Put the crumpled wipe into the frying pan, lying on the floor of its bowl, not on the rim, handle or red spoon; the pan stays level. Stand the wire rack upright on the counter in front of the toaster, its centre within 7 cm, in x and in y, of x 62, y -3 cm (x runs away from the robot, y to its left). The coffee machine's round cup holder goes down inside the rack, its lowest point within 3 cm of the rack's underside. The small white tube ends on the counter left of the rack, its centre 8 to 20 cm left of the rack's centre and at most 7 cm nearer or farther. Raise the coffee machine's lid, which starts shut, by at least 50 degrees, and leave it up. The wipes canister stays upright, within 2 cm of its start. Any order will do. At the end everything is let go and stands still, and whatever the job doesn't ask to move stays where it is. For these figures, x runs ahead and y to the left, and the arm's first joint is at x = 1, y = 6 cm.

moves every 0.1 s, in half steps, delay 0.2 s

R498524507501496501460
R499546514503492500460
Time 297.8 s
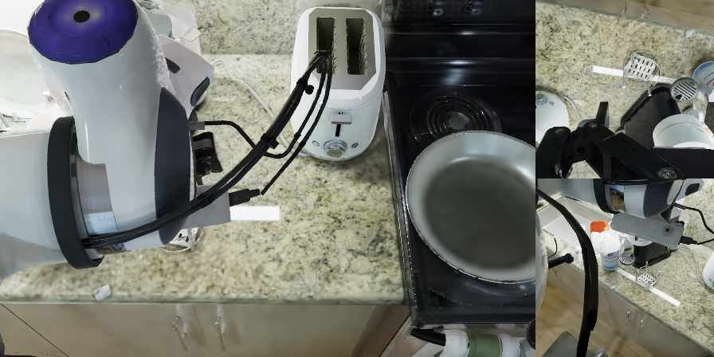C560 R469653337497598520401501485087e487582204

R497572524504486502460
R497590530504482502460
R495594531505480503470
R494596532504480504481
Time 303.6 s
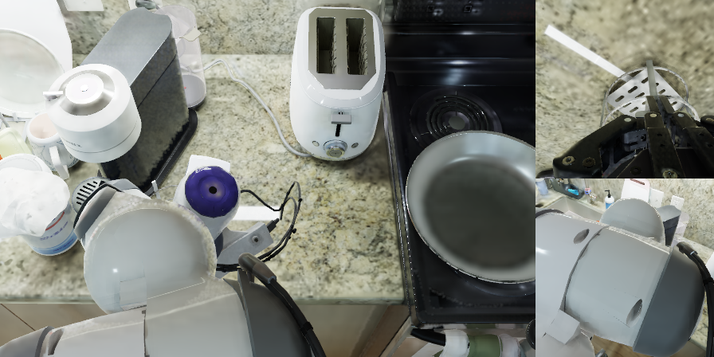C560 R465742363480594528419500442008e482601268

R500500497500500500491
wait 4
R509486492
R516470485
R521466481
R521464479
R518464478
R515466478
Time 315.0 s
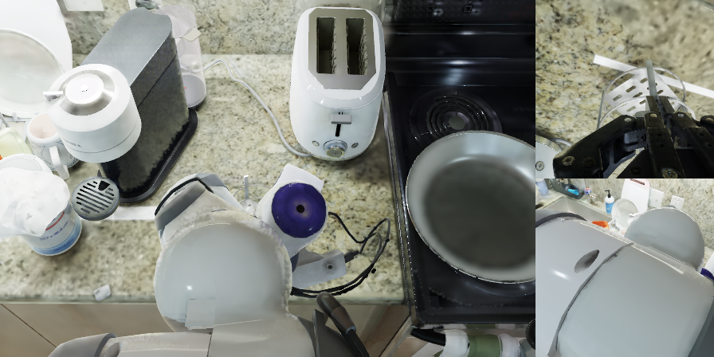C560 R500737358489594532405500468008e491596262

hold
R507498496500508500491
R513498491500516500491
R522498486500526497491
R528498480500532497491
R528506475500536497491
R523510472500534497491
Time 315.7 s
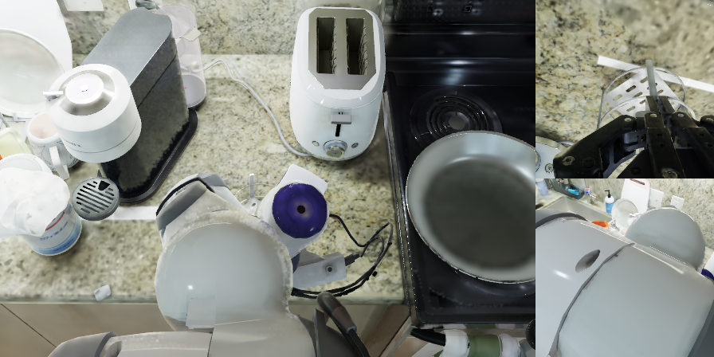C560 R503737358491594533403499477008e491596262

R516508475500526497491
R510512481499518499491
R505514485499510499491
R505516488500508497491
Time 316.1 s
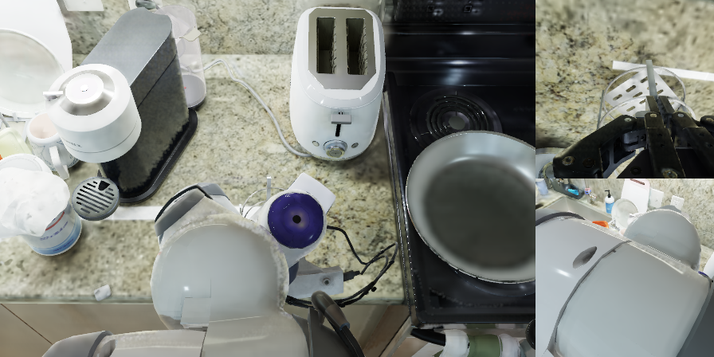C560 R505738356496594534401500489008e490597263

R503518489501506499491
R502520490
R499514493
R502508496
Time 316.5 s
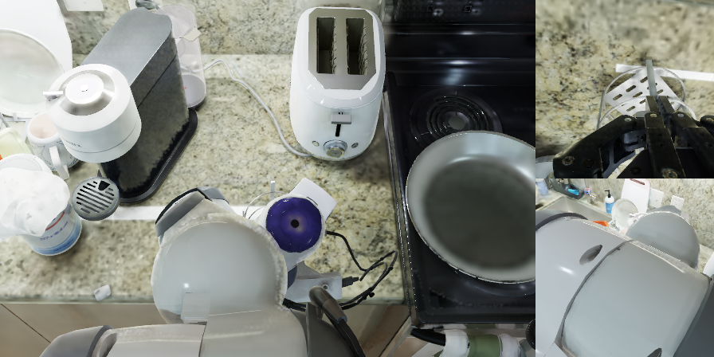C560 R505741355497594533400500492008e490597264

R503504497
R503504497
R503504497
R503504497501500499527
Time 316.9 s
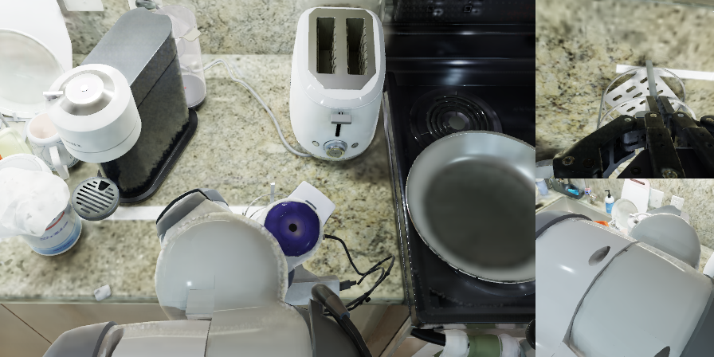C560 R505742355497594534400499493008e491598265

R503502497500500497527
R501502499499500499527
R500502497499500499517
R499500499500500500507
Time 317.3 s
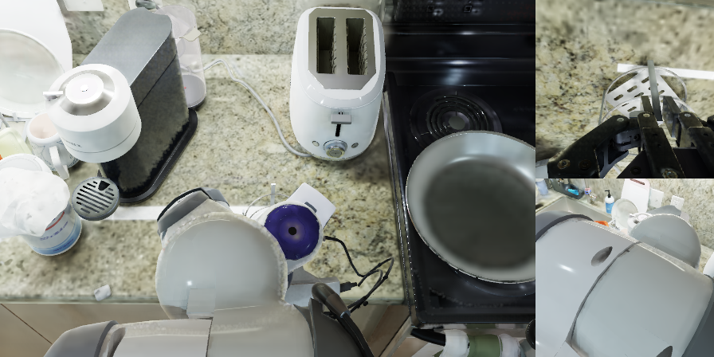C560 R506742355498594534400500493027e491598265

hold
hold
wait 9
R500474494
R501450489
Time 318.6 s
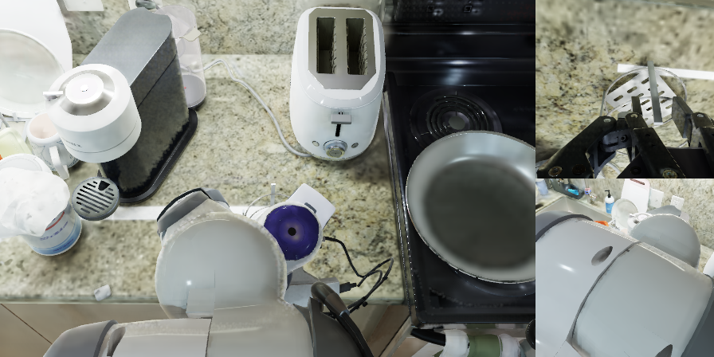C560 R506742355498594534400500493034e490598265

R474436480497496500520
R444430467496492501520
R430440458493494504518
R415464453493492504507
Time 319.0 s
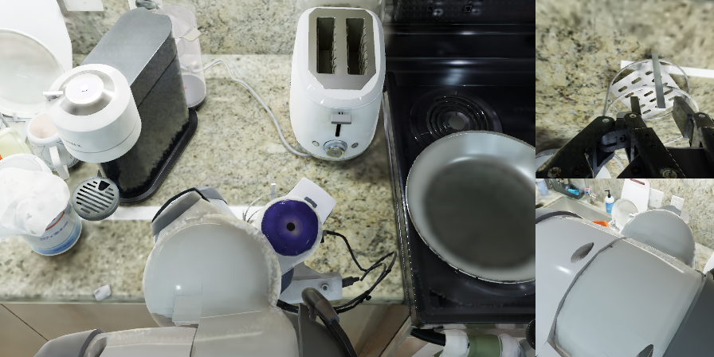C560 R505736356499594535401503490047e488596261

R409488452491492505500
R406506455490490504500
R433508464490494504500
R431510468491494502500
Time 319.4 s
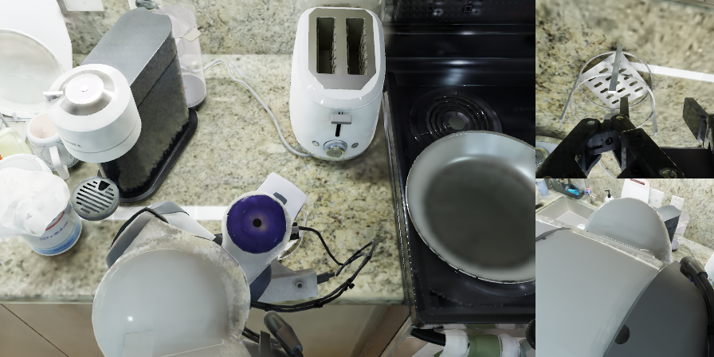C560 R492733352497594534401502484054e483592256

R429510469490494501500
R418514468492492500500
R434512471493494501500
R431514471493494501500
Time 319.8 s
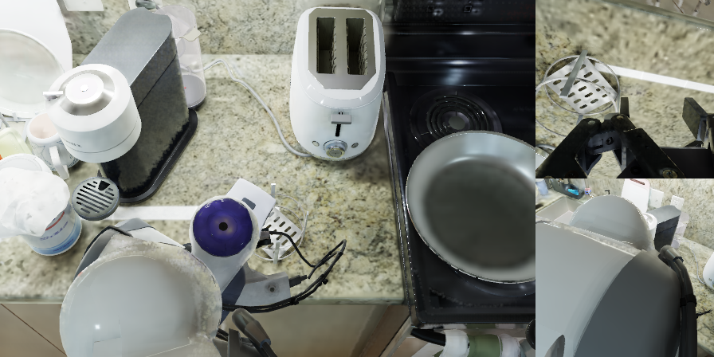C560 R480734350495595531402502479054e479592255

R432516472492492500500
R421520474492492500500
R438518475492494500500
R435520475492494500500
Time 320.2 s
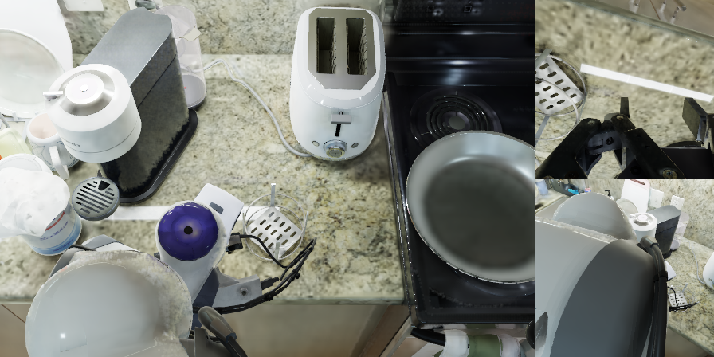C560 R469736347493595529404501474054e476592255

R433522476490494498500
R423522477490492498500
R437520481493494498500
R433520482492494500500
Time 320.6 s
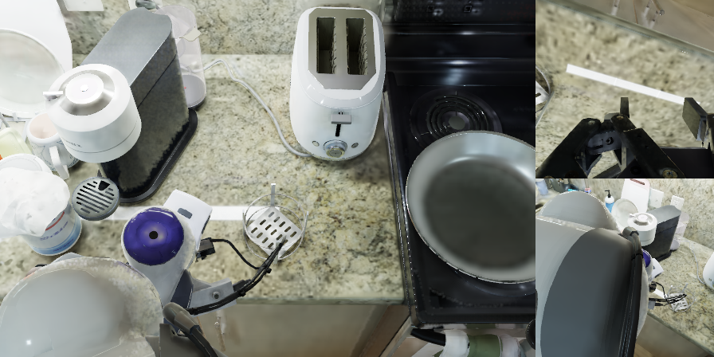C560 R458738345492596527405501469054e472593254

R430522485490494498500
R421524487490492498500
R437520489490496498500
R437522489490496498500
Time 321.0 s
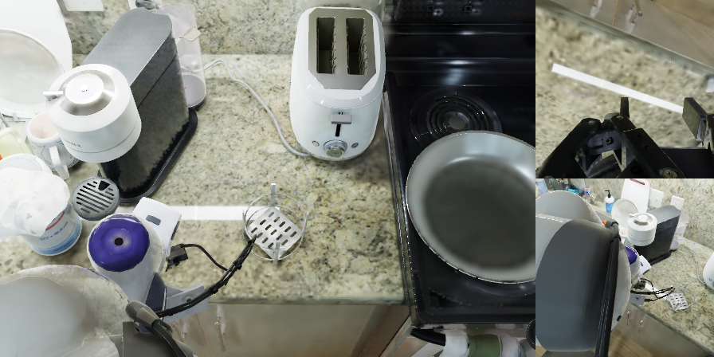C560 R447740342491596525407501463054e468594254

R443522490492496497500
R444520491492496497500
R448520490492496497500
R457518490490498498500
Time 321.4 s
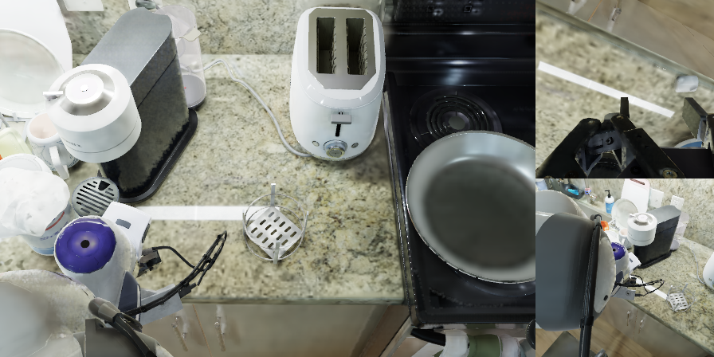C560 R436742340491597523409501459054e463596255

R468516494492498497500
R476514494492500497500
R482512495492500497500
R483510493493500498500
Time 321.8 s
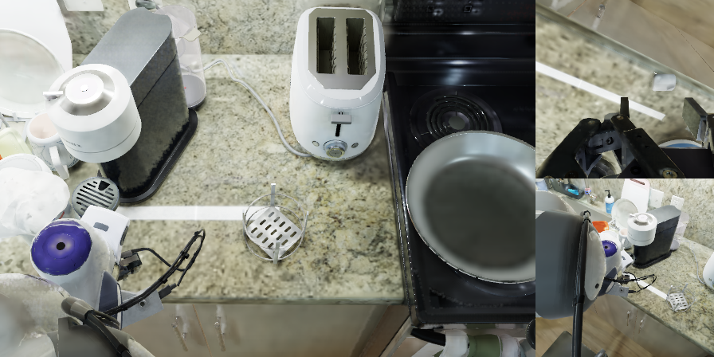C560 R430743339490597522410501456054e460597255

R485510495493500498500
R485510495493502498500
R483510493493502498500
R488510492493502498500
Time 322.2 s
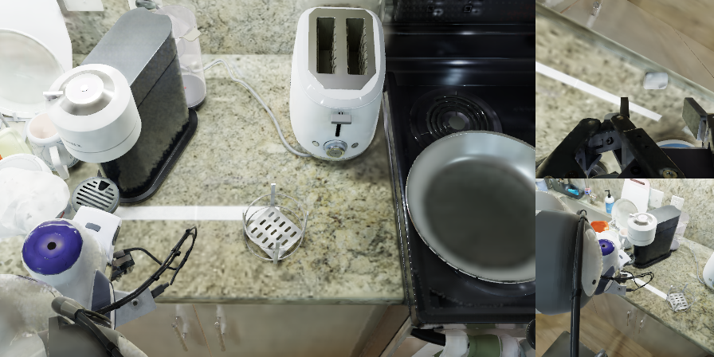C560 R427744339490597522411501455054e459598255

R493510493493502498500
R497508494493502498500
R500508494493504498500
R500508494493504498500
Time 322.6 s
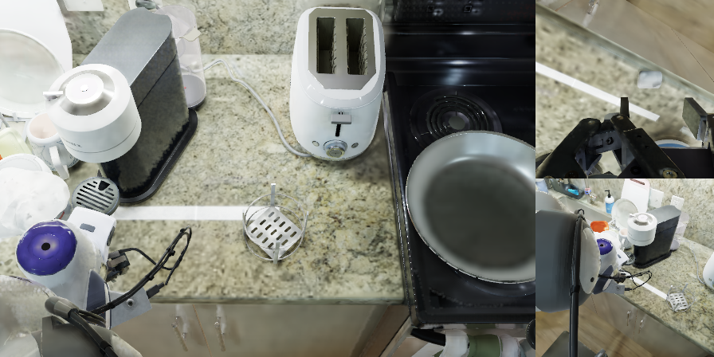C560 R426744339490597521411501455054e458598255

R500508494493504498500
R501506499495502497500
R504504502
R505502503
hold
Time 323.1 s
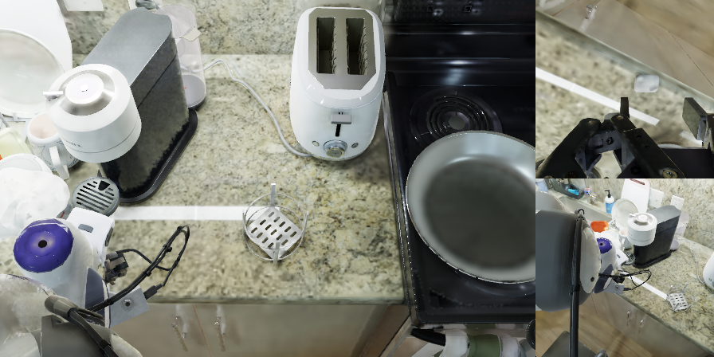C560 R425745338491598519411500455054e458598256

hold
hold
hold
R496522501
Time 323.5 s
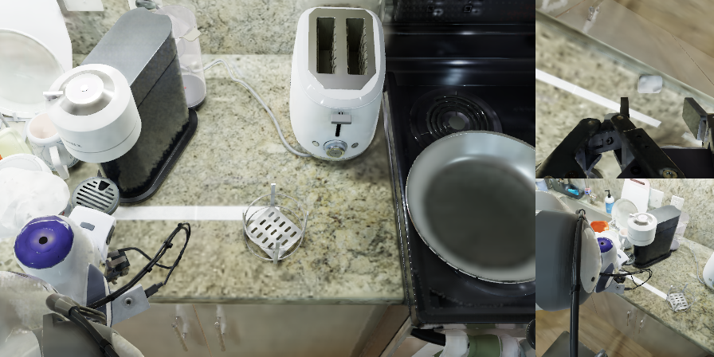C560 R426745338492598518410501456054e457600257

R493548504
R491572508
R488586513503502503500
R488568516
R488554516
R488536516
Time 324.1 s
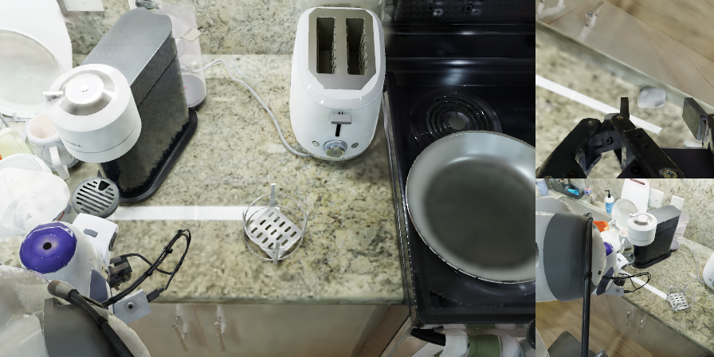C560 R426755338493598517410501456054e455604262

R488518513
R490508509
R493502507
R493500504
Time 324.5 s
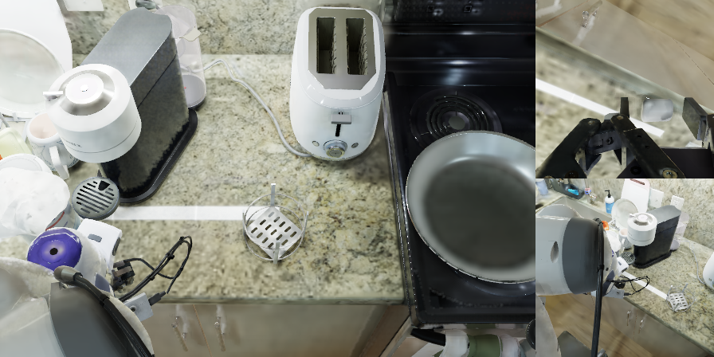C560 R425760340493598517410501456054e454608266

R493498504504498504460
R494500503503498503460
R497500503503498503460
R500500503503498500460
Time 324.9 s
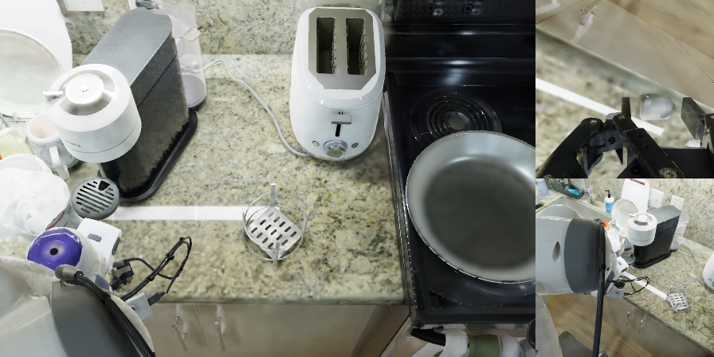C560 R424760340491598518410500457041e454608266

R500500500503498500469
R501500499500498500476
R500500497500500500476
R502500496500500500476
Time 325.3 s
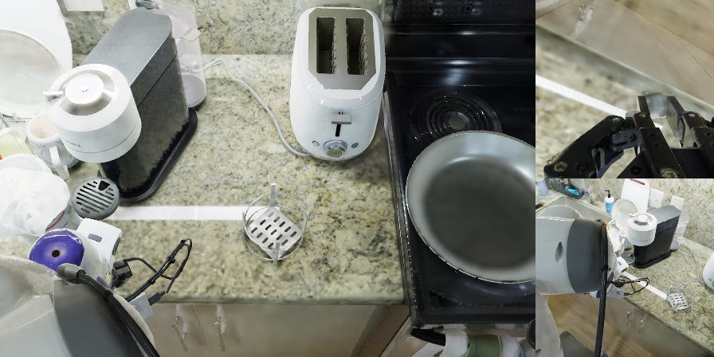C560 R424760341491598519410500456023e454608266

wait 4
R507480502
R512460508
R523448517
R533440524
R530450516
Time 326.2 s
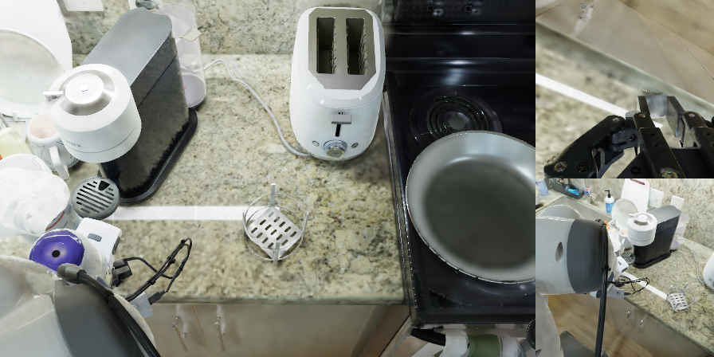C560 R424758342490597520410500456023e455608266

R522464504
R514476495495498497490
R508484491495498497490
R505488493
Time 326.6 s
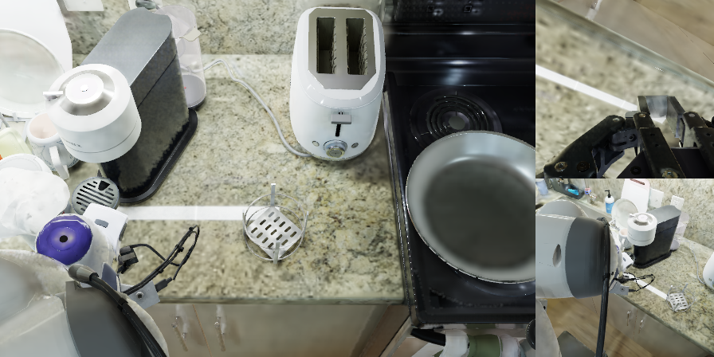C560 R427753345490597520410500457023e457605265

R502490496
R500494497
hold
hold
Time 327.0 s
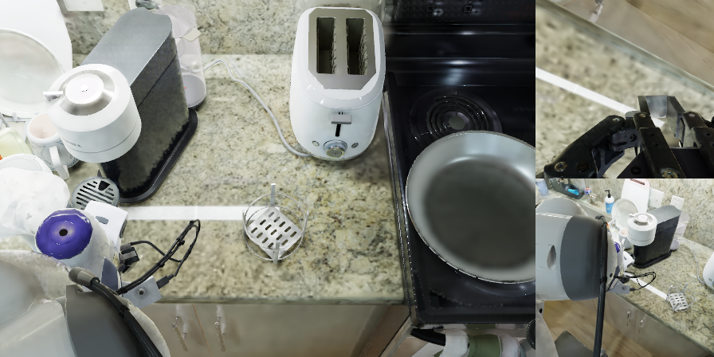C560 R428752344491598518411500455023e458604263

hold
hold
hold
hold
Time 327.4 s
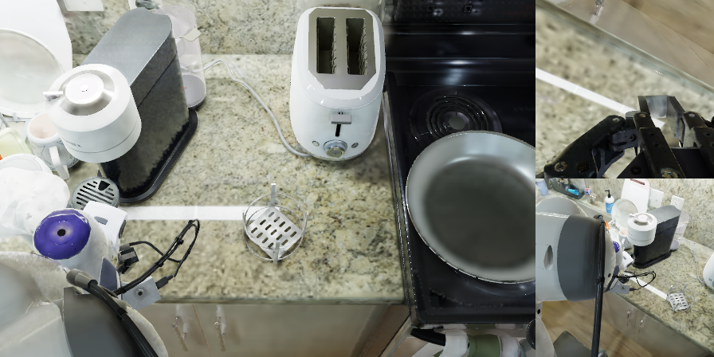C560 R428752344491598518410500456023e458604263

R519502512
R538502525
R563500540
R579500550
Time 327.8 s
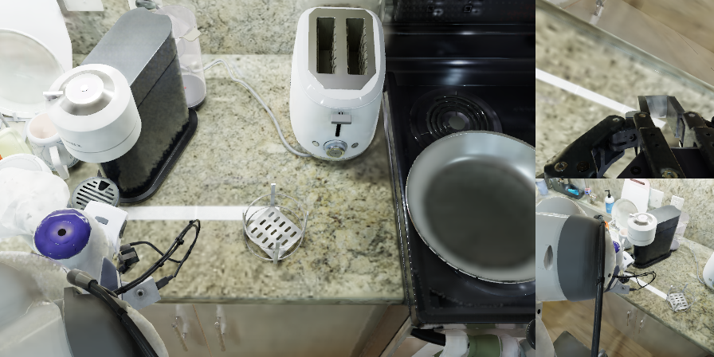C560 R429752344491598519410500457023e459604263

R581500554
R576498555500494503490
R570500558500492503490
R565500557500492503490
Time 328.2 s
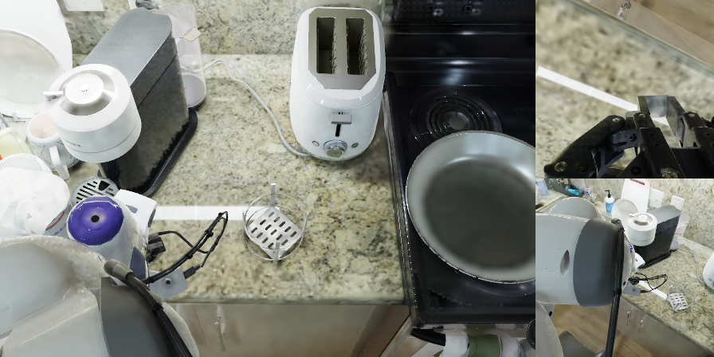C560 R443751351493598519409501459023e464604266

R566502559500492503490
R565506560500494503490
R560508559500494503490
R544512549500494503490
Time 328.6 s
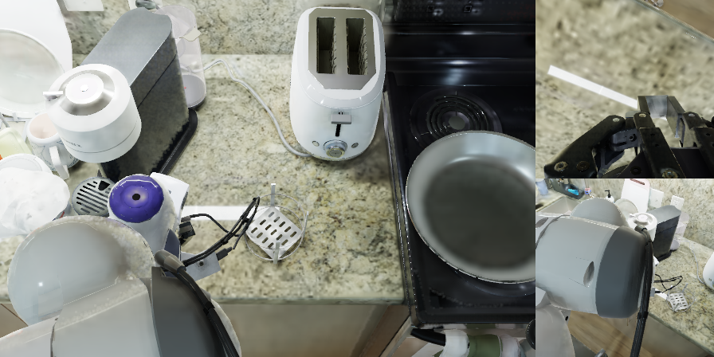C560 R455749357493598519409501459023e470604269

R529526541500492503490
R515538532500492503490
R510544529500492503490
R506544527500494503490
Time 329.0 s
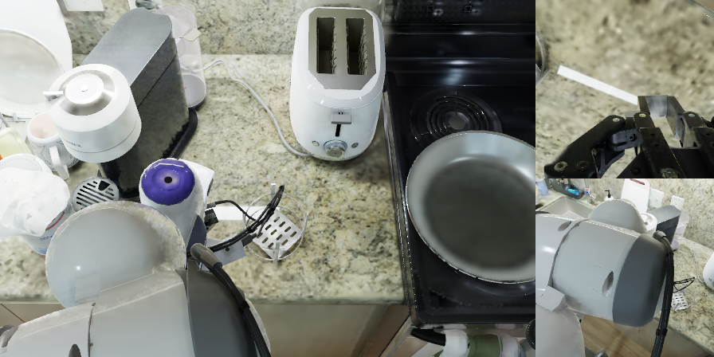C560 R463750362493598518409501459023e474605272

R506540527503494503490
R503530527503494503490
R499528525504494502490
R496528525505494503490
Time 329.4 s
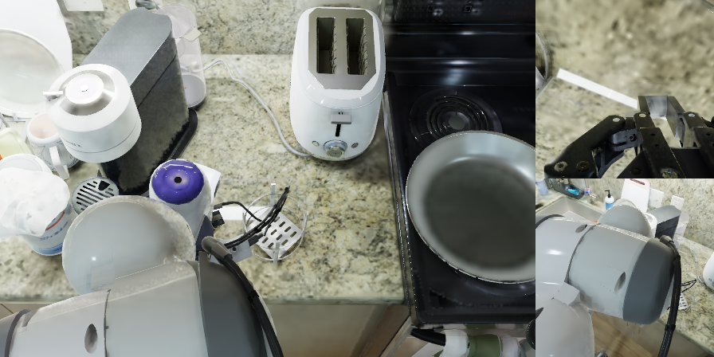C560 R464755362493598517409500458023e475608274

R493530522505494503490
R495532521505494503490
R496528522505496503490
R496522522505496503490
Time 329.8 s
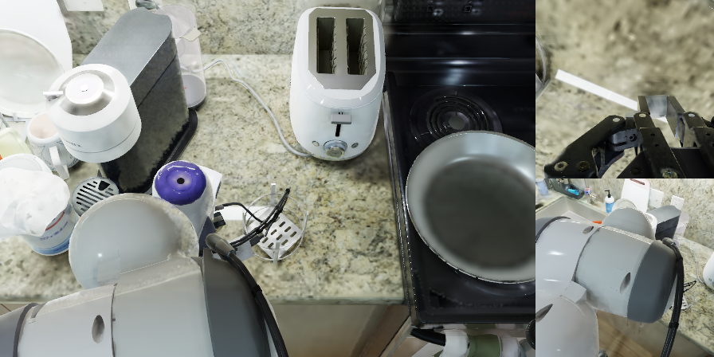C560 R464757362492598516409500458023e475609276

R496516522505496503490
R494512524505496503490
R496510522505496503490
R496510522505496503521
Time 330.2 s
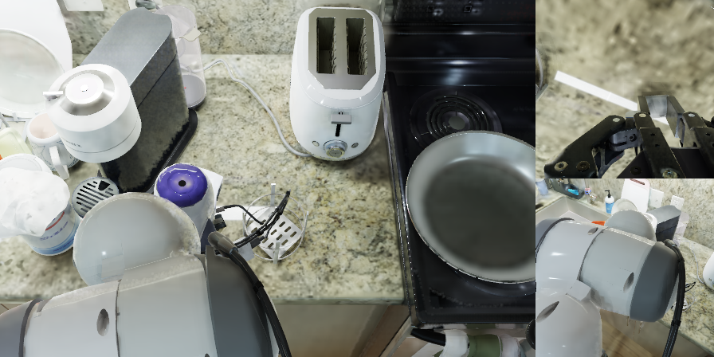C560 R465758363492598516409500458023e475611277

R498512518504496502521
R498510513504498502521
R498506507501500501514
R497502503
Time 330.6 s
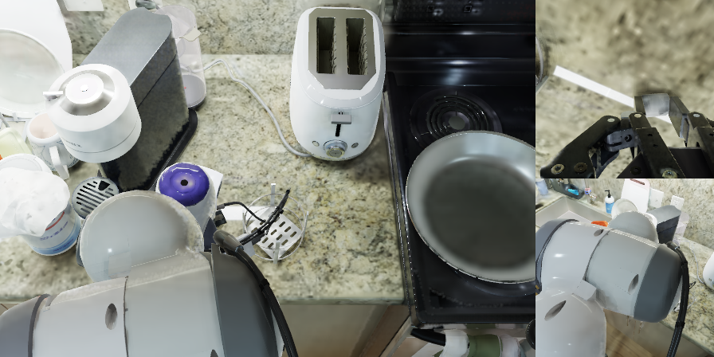C560 R464759365491598518410500456039e476612278

hold
R499496499
R499496496
R499498496
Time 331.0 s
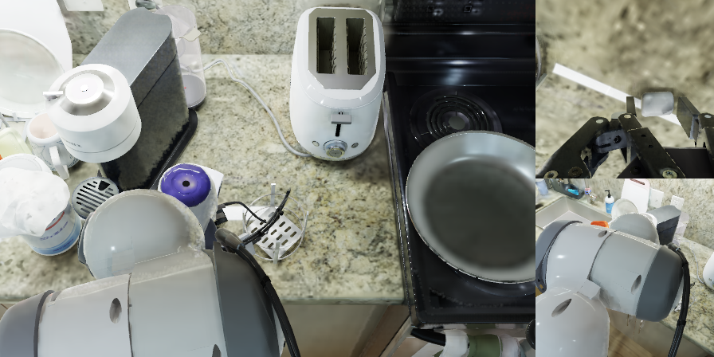C560 R464760366491598518410500456044e476613279

R499498496
R499498496
R499498496
R499498496
R499498496
R499498496
R499498496
R500498494
R502498496
R502498496
R502498496
R502498496
R502498496
R502498496
R503496497
R501496499
hold
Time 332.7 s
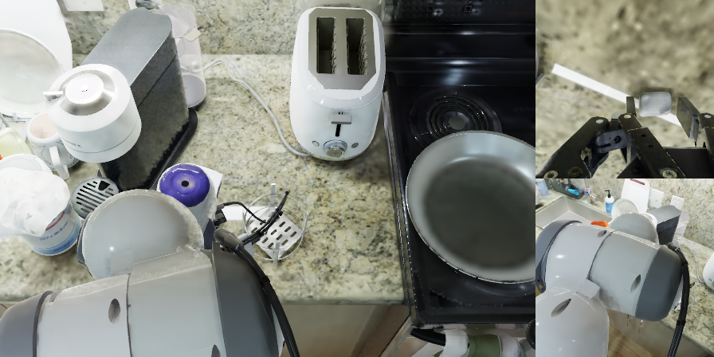C560 R464760365490598518410499456044e476613279

hold
hold
hold
hold
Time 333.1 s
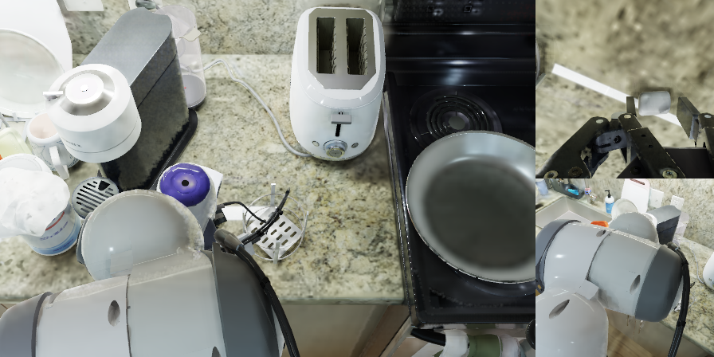C560 R464759365491598518410500456044e476611277

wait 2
R501474499
R503446497
R497400494501506507500
R491362492502510514500
R481340490503516527500
R477330489502520536500
R472354487502522544500
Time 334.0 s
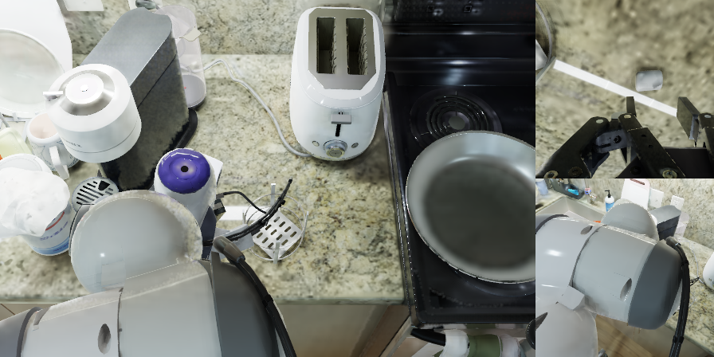C560 R462744366486597519408495460044e478604271

R474380489503522546500
R472424493504522547500
R472460496504522547500
R469484498506524546500
